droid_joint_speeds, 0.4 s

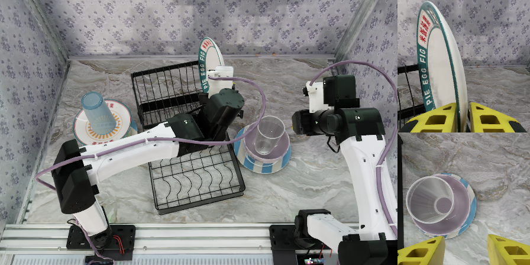R joints 2 61 72 -67 -3 -4, 257 -285 257, 55 7 -83, 13 -99 0, 35. L joints -65 97 86 -11 -50 -23, 327 -59 330, 95 -18 -24, -16 -98 10, 7. Camera -186 3 947, 51 1 -86, 0 -100 -1

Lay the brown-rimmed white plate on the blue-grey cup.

[0.00, 0.00, 0.00, 0.00, 0.00, 0.00, 0.62, -0.03, 0.15, 0.72, -0.22, -0.08, 0.45, 1.00]
